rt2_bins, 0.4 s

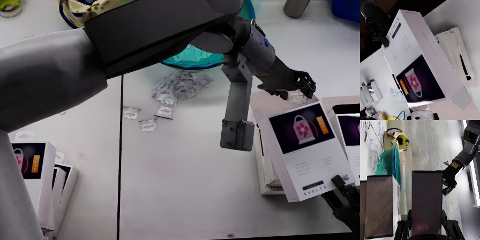R 227 -199 210, 85 50 13, -10 -8 99, 48. L 390 -140 273, -6 -66 -74, 34 69 -64, 39. Camera 124 95 803, 38 -3 -92, -5 -100 1

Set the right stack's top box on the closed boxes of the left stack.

0 131 130 133 130 125 144 235 129 140 139 120 119 111 139
